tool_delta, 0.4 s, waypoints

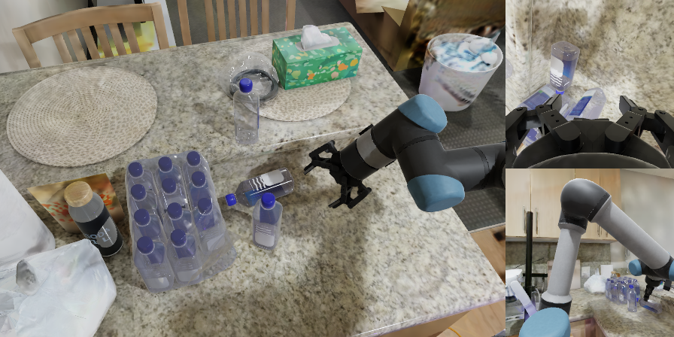R 149 707 509, -52 85 6, 59 41 -70, 85. Camera 857, 0 78 62, 100 0 0

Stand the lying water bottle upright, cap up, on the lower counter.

R531433598521492523500
